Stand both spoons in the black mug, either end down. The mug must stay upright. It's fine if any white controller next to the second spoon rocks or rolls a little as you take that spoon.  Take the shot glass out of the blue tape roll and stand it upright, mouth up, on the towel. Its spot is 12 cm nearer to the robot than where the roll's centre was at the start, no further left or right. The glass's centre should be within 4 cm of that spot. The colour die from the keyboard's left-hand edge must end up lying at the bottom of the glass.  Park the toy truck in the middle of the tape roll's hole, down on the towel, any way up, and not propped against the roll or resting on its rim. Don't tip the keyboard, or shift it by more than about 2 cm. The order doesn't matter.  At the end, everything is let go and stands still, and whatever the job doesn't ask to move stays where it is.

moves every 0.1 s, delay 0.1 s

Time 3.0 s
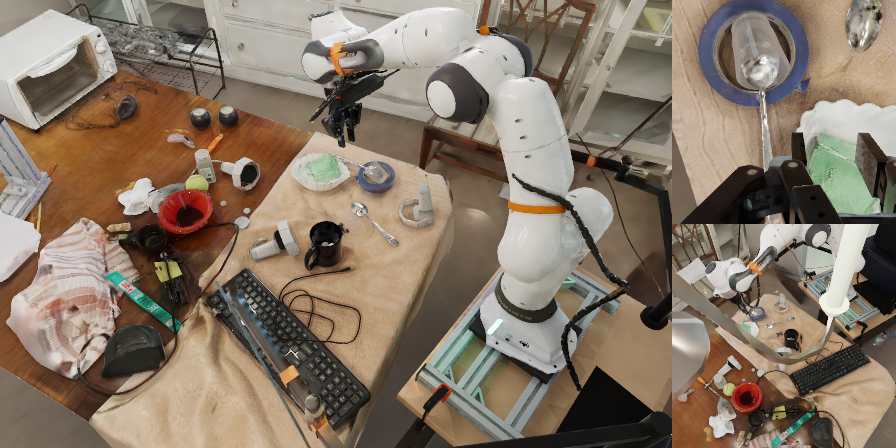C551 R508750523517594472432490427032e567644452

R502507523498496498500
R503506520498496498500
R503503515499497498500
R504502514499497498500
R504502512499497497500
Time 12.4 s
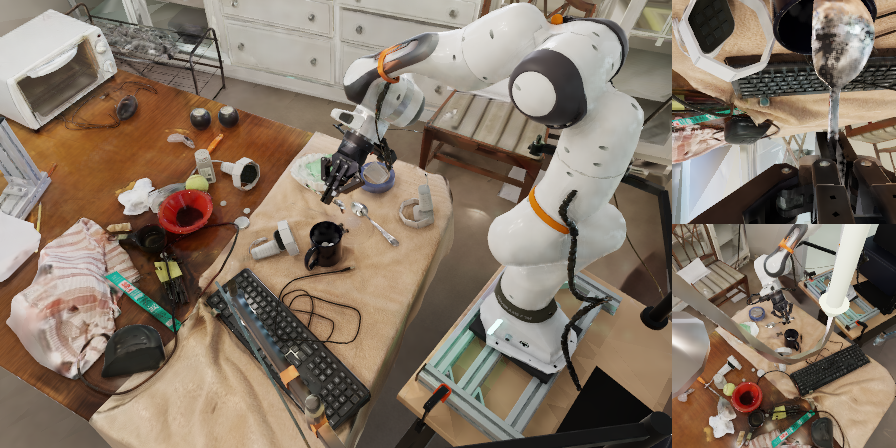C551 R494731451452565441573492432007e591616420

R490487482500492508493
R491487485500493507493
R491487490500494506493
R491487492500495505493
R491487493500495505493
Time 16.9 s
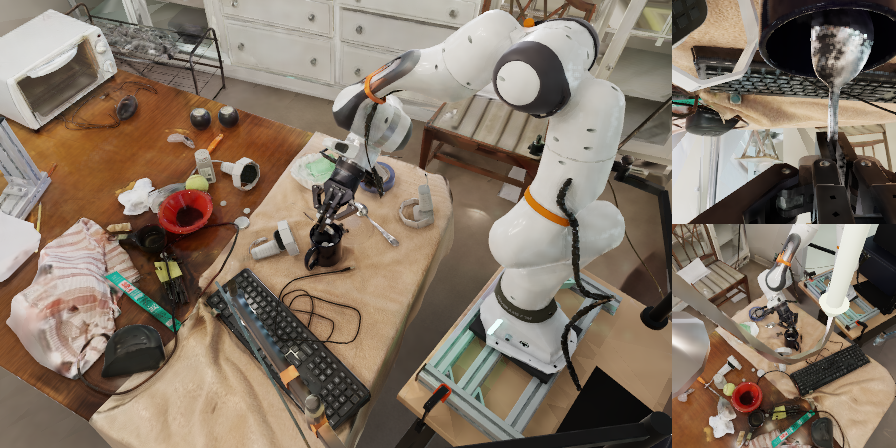C551 R490747441452559435581500441007e586621432

R499518502
R499514502
R500512502
R500512502
R500512502
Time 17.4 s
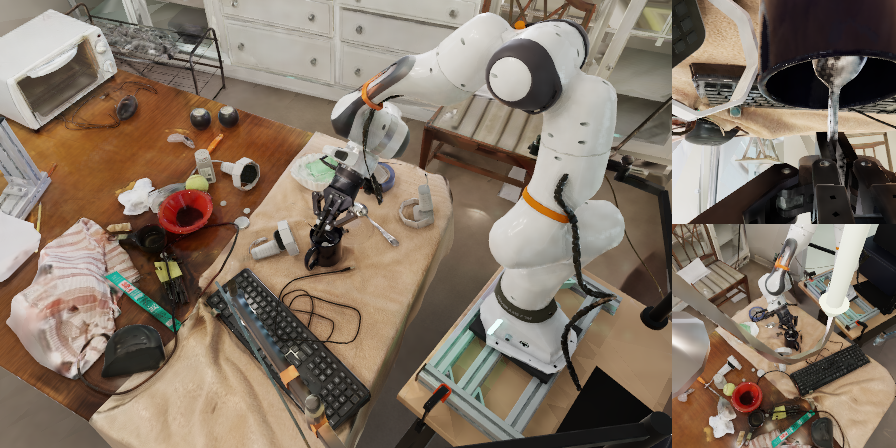C551 R490751441452559435581500441007e585623436

R501512502
R501510502
R501507502
R501505502502499499518
R501503502502499499518
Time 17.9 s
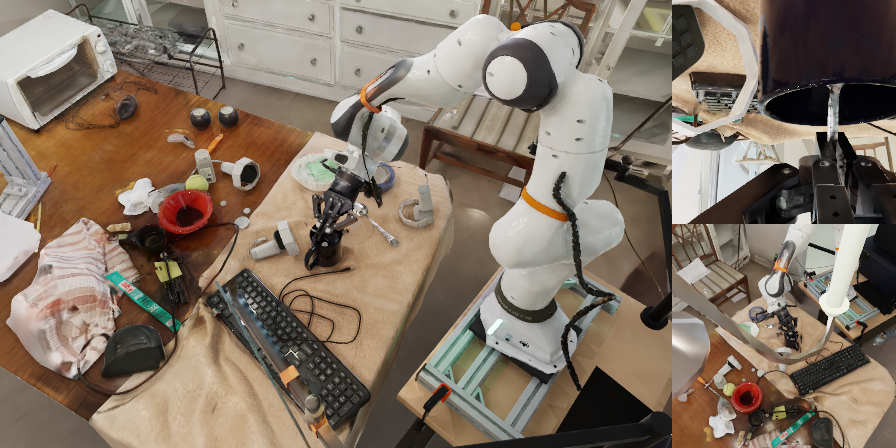C551 R490753441452559435580500441007e584624438

R501502502502499499518
R501502501502498499508
R502502500
hold
hold
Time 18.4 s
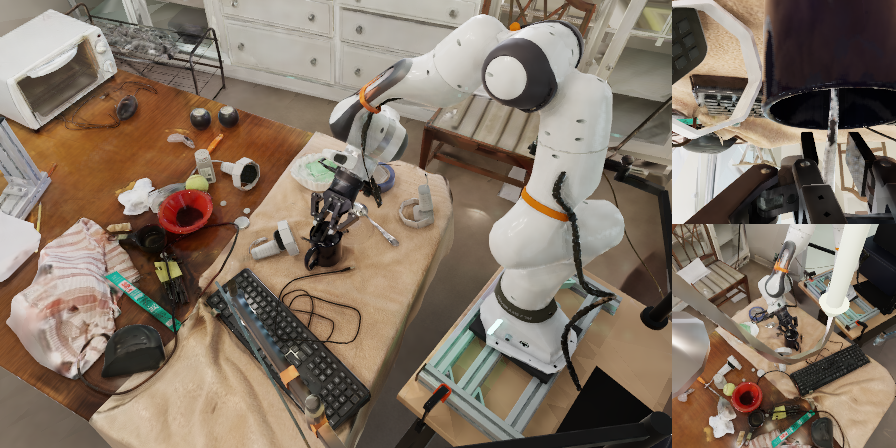C551 R490754442453560435582501442025e584624438

hold
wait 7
R503492505
R507484510
R513475518
R518466523
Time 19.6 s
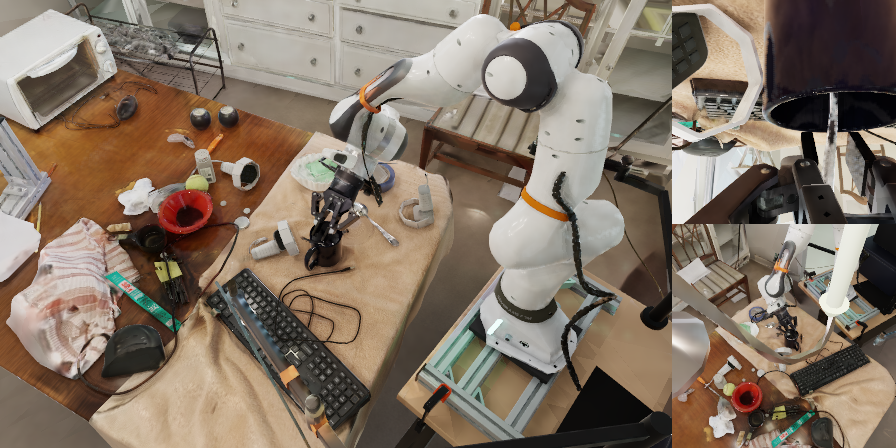C551 R491752444454561436581500442025e585624437

R520467523499504497500
R519472520499507494500
R517480514499512489500
R516485508499515486500
R517491506499517483500
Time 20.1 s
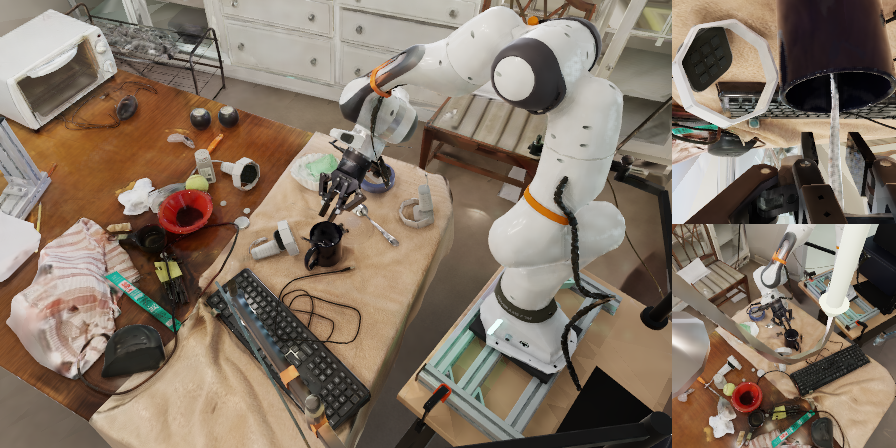C551 R495746453452565441573492432025e588620432

R518495507501518481500
R519499508502519481500
R518501509502520480500
R518502509502520480500
R519502509502520480500
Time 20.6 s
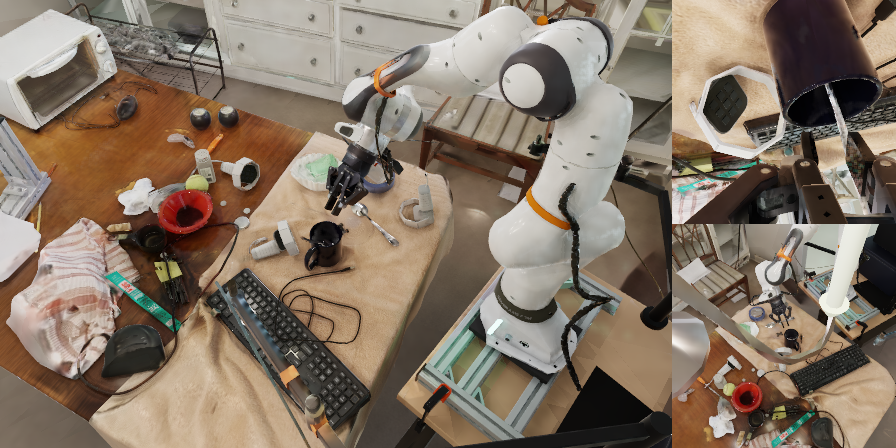C551 R499746458455574450554478419025e589618426

R518502510502520481500
R519502510502520481500
R519502510502520481500
R518502510502520481500
R518502510502520481500
